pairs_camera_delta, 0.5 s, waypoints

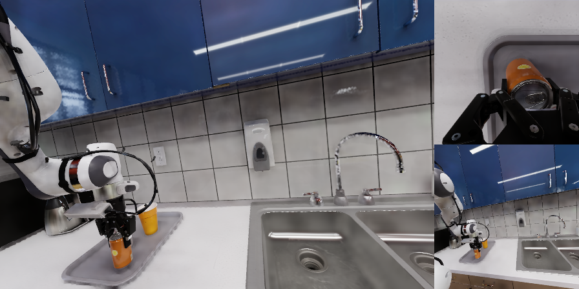R -331 338 550, 13 99 7, -96 11 24, 58. Camera 431, -15 -98 -9

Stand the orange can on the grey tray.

position x=+2 y=+15 z=+4 rotation rx=+1.6 ry=+0.2 rz=-0.8 grip=-40
